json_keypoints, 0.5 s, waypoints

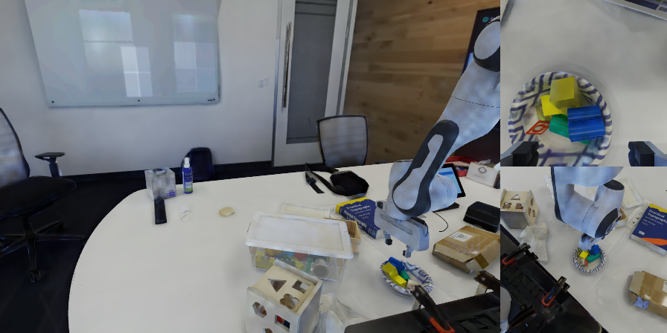R 444 -84 109, -15 1 -99, 99 -7 -15, 68. Camera -147 603 660, 89 -28 -35, -29 -96 2
{"arm": {"points": [461.7, -85.4, 227.4, 400.4, -80.9, 115.4, 487.3, -87.2, 102.2]}}

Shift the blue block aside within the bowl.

{"arm": {"points": [460.3, -87.4, 176.6, 399.4, -82.8, 63.9, 488.2, -88.4, 51.5]}}
